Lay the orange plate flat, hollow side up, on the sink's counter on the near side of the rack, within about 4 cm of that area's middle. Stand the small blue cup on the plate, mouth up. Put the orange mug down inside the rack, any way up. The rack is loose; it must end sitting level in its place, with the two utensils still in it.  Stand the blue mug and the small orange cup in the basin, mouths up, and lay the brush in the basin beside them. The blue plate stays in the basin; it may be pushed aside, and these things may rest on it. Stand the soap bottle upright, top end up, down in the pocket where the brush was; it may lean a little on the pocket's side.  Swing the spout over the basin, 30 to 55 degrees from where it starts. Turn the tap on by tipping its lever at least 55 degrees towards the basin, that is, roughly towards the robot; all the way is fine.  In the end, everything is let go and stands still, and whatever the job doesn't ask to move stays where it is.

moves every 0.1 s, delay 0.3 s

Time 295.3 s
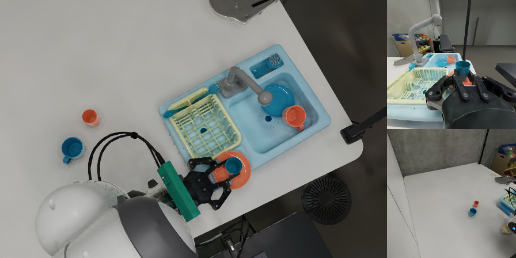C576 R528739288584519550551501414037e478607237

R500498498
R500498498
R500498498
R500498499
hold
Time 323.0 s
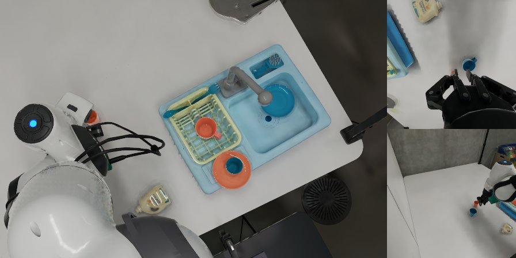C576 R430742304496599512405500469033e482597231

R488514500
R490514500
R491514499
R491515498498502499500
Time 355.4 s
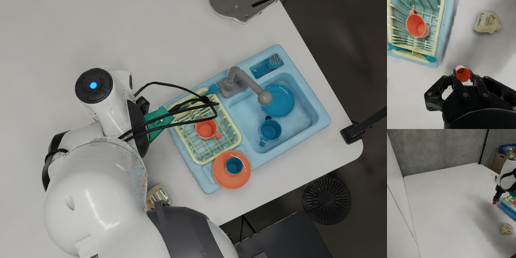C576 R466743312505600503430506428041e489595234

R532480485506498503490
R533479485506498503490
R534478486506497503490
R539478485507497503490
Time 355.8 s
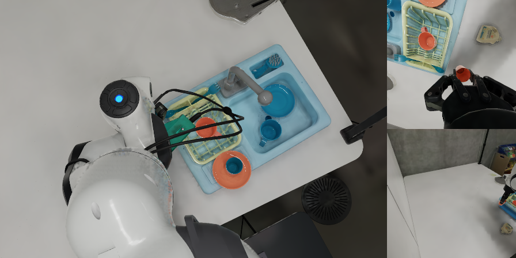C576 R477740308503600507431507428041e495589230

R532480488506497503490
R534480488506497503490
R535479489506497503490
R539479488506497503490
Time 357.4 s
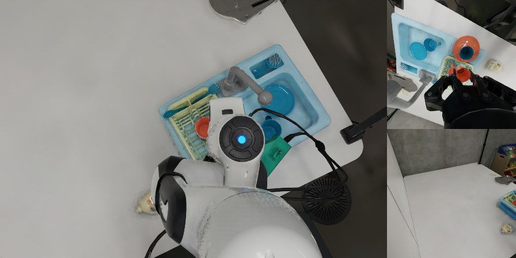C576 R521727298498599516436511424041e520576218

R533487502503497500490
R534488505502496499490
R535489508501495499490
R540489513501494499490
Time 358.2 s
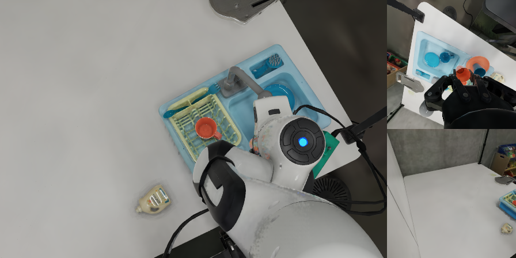C576 R543723299499598518443514419041e527575216

R535502524498494498490
R536509527496493497490
R536515530495491496490
R539519535494489495490
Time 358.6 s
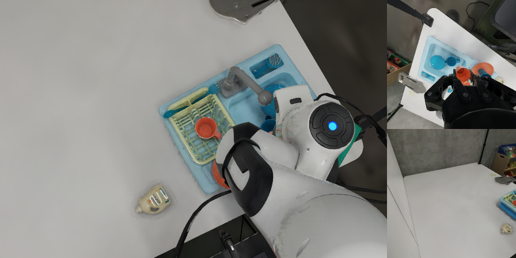C576 R553721303499599516447512416041e530576218

R532517531495491496490
R526525531494490495490
R521533531493489494490
R518537531493488494490
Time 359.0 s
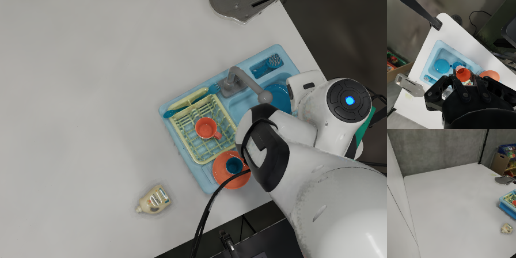C576 R562725309501599510454509411041e532580225

R514544530492488493490
R510546529492488494490
R507539525494490495490
R506536521496493496490
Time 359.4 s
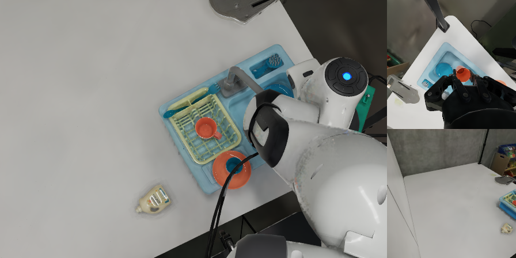C576 R567733315506600503465504407041e533588235

R506530517498495497490
R506526514498496498490
R505517512499497498490
R504515510
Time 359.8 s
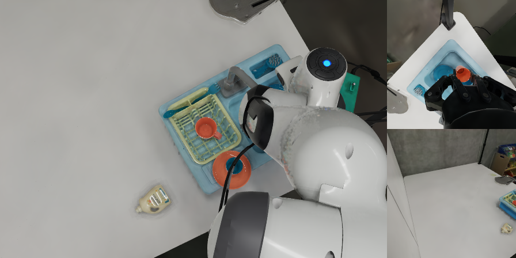C576 R567745318510599497472500404041e533596244

R503513508
R502512507
R502512507
R502512507
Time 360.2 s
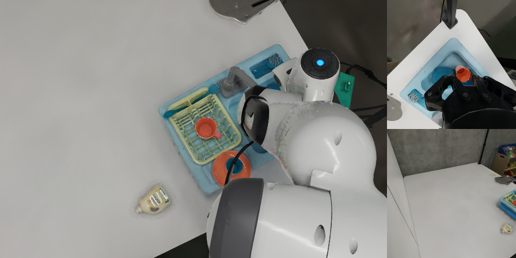C576 R568749319510599495473498404041e533600247

R502512508503499499490
R501512508503499499490
R501510509503499499490
R501507510503499499490
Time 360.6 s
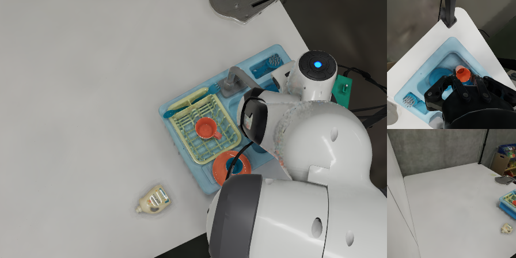C576 R567752318510599494474497404041e533602249

R502504512504499499490
R502503512504499499490
R502503511504499500490
R501503509
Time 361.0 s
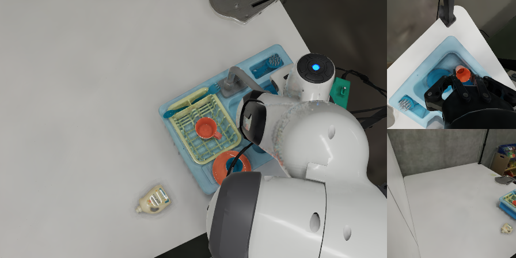C576 R567754317511599493474496404041e533603249

R501503506
R500502504
hold
hold
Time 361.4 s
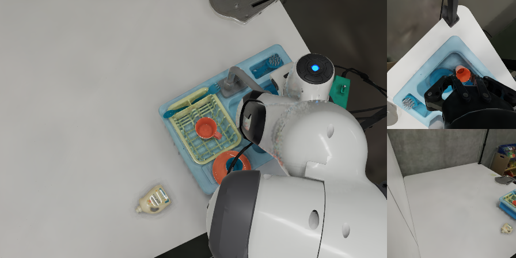C576 R568754320512599496474499403041e533604250

hold
hold
hold
hold
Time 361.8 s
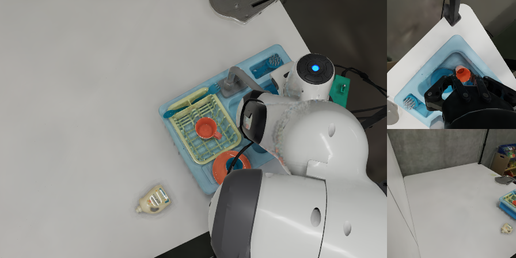C576 R568755320511599497474500403041e534604250

hold
R499499499500500500514
R500499499500500499510
R500499499500500499510
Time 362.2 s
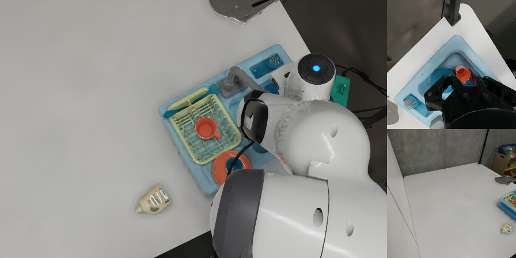C576 R568755320511599497475500403041e534604250

R500499499500500500505
hold
R500499498
R500499498
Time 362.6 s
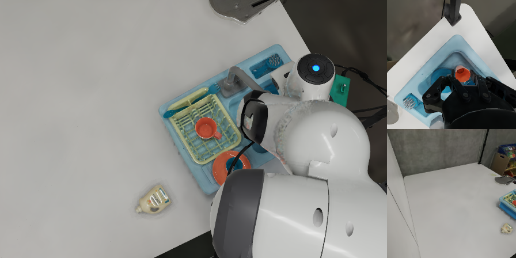C576 R568755320511599497475500403052e534604250

R500499498
hold
R500499498
hold
R499499497
R499499496
R498487494
R498475494
R498463497500498500500
R498455500499496500500
R497455504498491500500
R496459508497487500500
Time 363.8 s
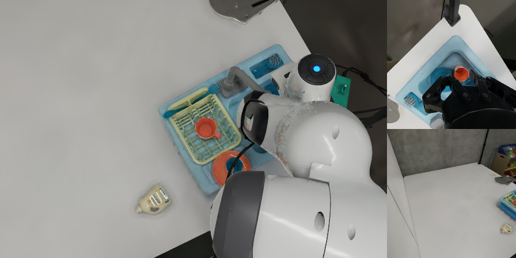C576 R568751321511599498475501403052e534601248

R496465514497483500500
R495470521497480500500
R496480518498485500500
R498489512498491500500
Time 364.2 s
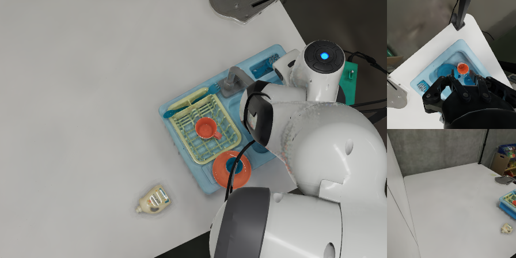C576 R568739324512599500486502401052e533596244

R500496504497496501500
R500499501497498501500
R500499501497498501500
R500499501497499501500
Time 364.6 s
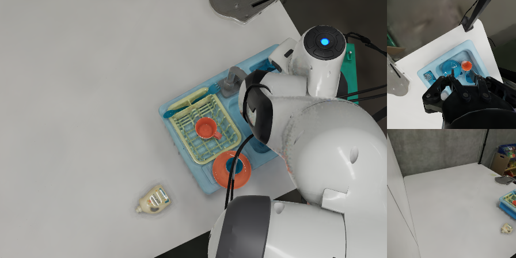C576 R567734328512599502497503400052e533594242

R500499502
R500500502
R500501502
R500502501
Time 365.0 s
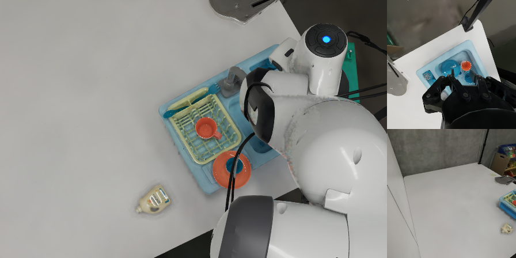C576 R567734328511599500498501400052e534594242

R500503501
R500503501
R500503501
R500502501
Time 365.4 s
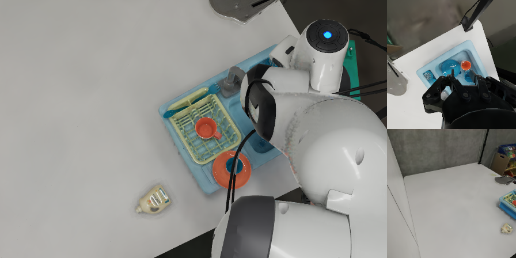C576 R567733328511599500498500400052e534594242

hold
hold
hold
R499499507501496499500e498502502
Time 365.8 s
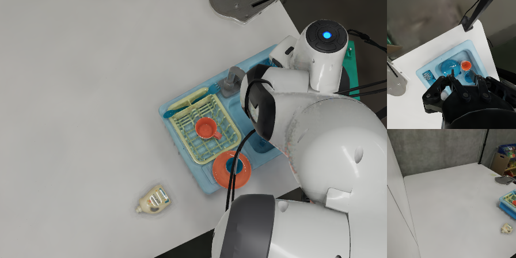C576 R567734328511599499498500400052e534594242

R495496526501488498500e494509509
R488493550501477497500e488518517
R479491571501467495500e482528525
R471491581501462494500e478535529
R470493576501463494500e476536529
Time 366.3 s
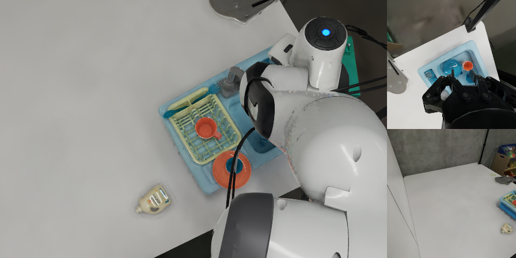C576 R566733334512599502508501400052e533596244

R477496558500472494500e480531523
R488500536499483496500e487522516
R497502518499492498500
R503501508499497499500
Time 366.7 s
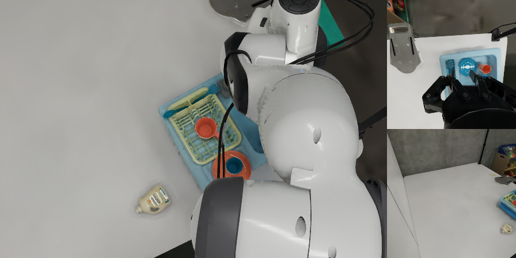C576 R556729355515598509544501410052e529603250

R504500503
R502499502
hold
hold
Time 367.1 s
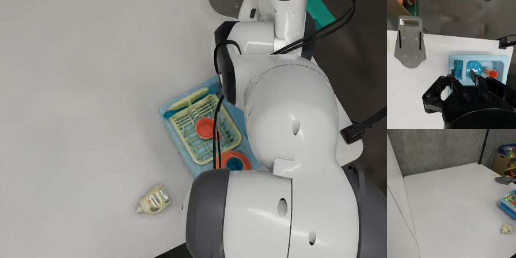C576 R556730359517598509550500413052e527607253

R498500500
R498501500
hold
hold
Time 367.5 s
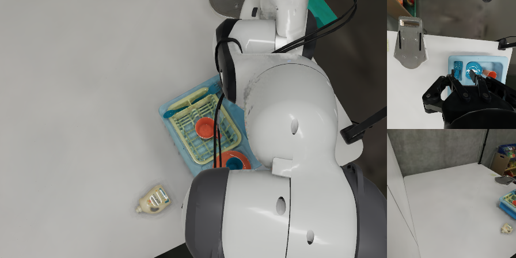C576 R556729360517598509550499414052e526607253

hold
hold
hold
hold
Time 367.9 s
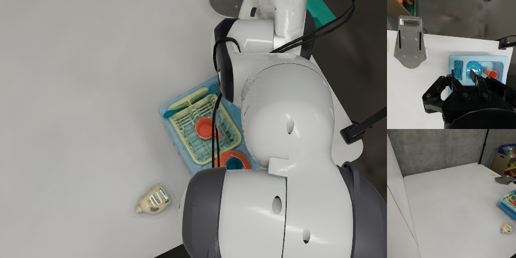C576 R556730360517598509550499413052e526608253

hold
R502512505501500500511
R505523508501500500511
R506525509501500500509
R506528510
R505526510
R504523510
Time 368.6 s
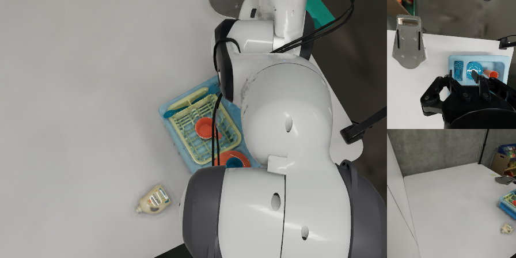C576 R556733360517598508550498413062e526610254

R503518509503499501500
R503514507503499501500
R502511506503499501500
R501510505503500501500
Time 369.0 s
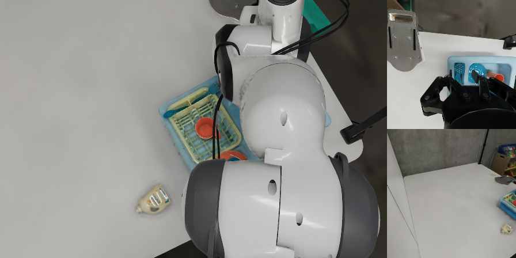C576 R557741360517598507550497413062e526615257

R500510504503500501500
R500510503503500501500
R500510503503500501500
R500508504503500501500
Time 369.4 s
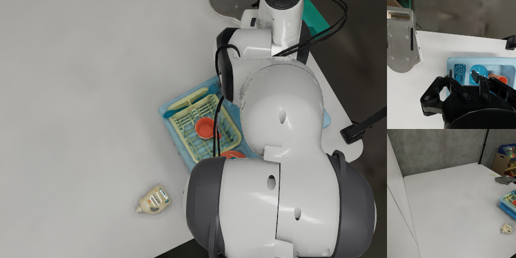C576 R558744360517598506550497414062e527617258

R500505504503500501500
R500503505504500501500
R500501506504500501500
R499501505503500501500
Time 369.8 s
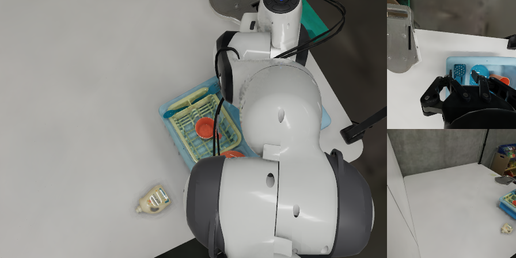C576 R558746360517598506550497414062e527618258

R499501504503500501500
R499501503
R499501501
hold
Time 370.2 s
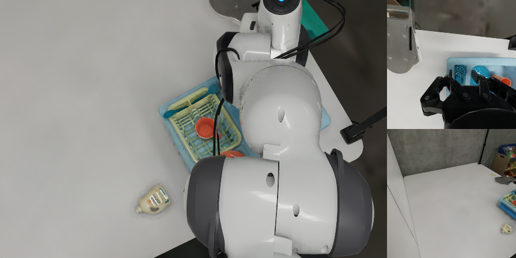C576 R558746361517598508550498414062e527619258

hold
R499500498
R499500498
R500500498
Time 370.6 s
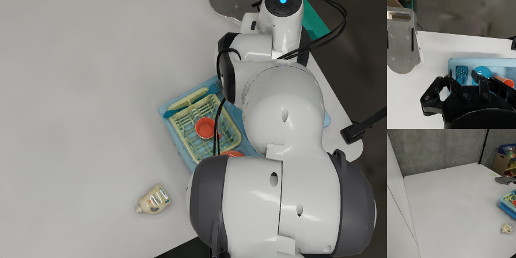C576 R558746362516598510550500413062e528619258

R500499498
R500499498
R500499498
R500498499
R500498499
R500498499
R500498499
R500498499
R500498499
R500498499
R500498499
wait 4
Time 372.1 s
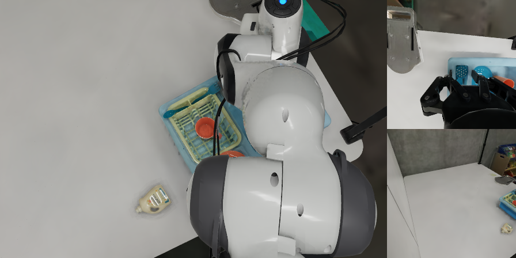C576 R558746361516598510551500414062e528619258

hold
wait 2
R501500500500500500460
R501500500500500500460
R501500500500500500460
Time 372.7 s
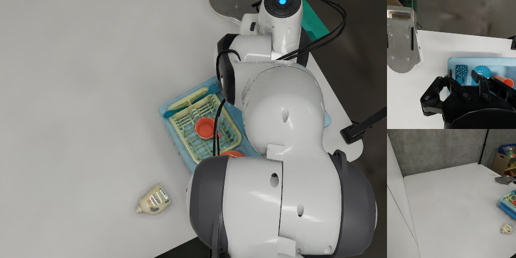C576 R557746361516598510551500414062e528618258

R501500500500500500460
R501500500500500500460
R501501500500500500465
R501503499500501500470
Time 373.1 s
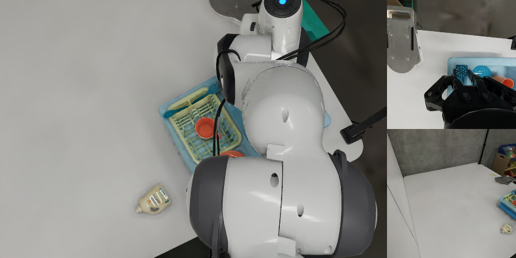C576 R557746361516598510551500414035e528618258

R501502500500501500470
R501502500500501500470
R501502500
R501502500
R501502500
R501502500
R501502500
R501502500
R500502498
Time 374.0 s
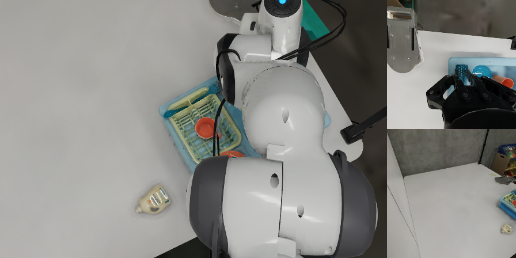C576 R557746361516598510550500414030e528618258

R500502497
R500489495
R499476494
R500463492499500499490
R500452491
R500438486497500495490
R499429480496501493490
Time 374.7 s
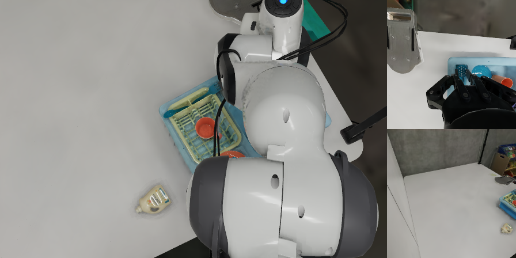C576 R558744361517598510550501413030e527615257

R498422473494502493490
R497419466493502495490
R496424460492501501490
R496430456491500506490
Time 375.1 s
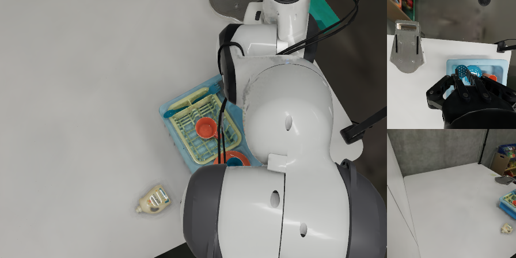C576 R560727359522597508549496413030e526606252

R498450460491497512490
R499468465492495518490
R499497475494494523490
R499518483495493526490
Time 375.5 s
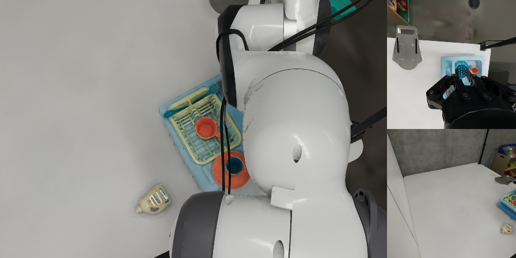C576 R561707349521598500546490412030e525595244

R497533489497493523490
R495541495498493519490
R492545499499493516490
R490533504500494512490
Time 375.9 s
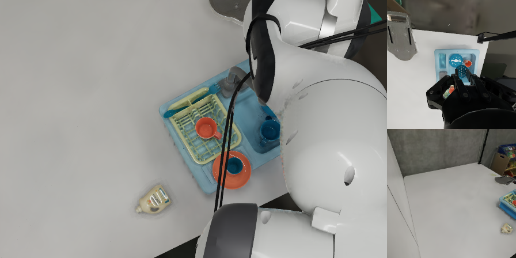C576 R564710340500600494550495414030e531593241

R491532508501494510490
R493533511502495508490
R494538512502495508490
R495531513503496506490
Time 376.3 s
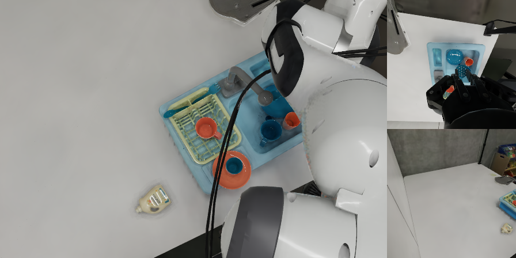C576 R564723336489599490553497415030e537598245

R496533514503496505490
R495535514503496504490e516526513
R494537513503496504490e517527513
R496528513503496504490
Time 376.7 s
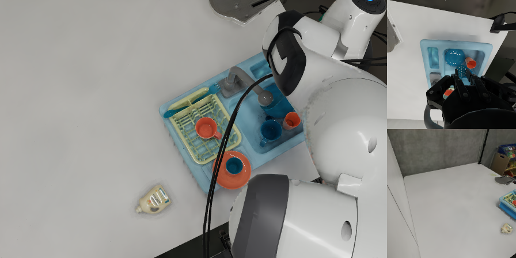C576 R563734334486598488554498416030e539603248

R500525513502497503490
R501521514502496502490
R500518514502496501490
R499514515503496501490
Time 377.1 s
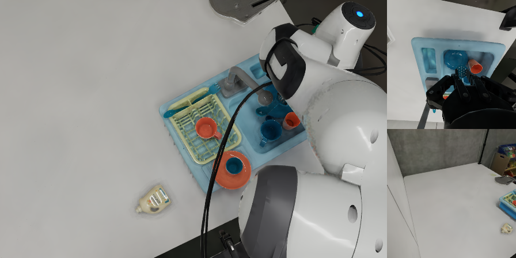C576 R562745333483598488554499416030e542609251

R499512513503496501490e511514504
R499510512503496501490e512512502
R499508511503497501490
R500508511503498501490
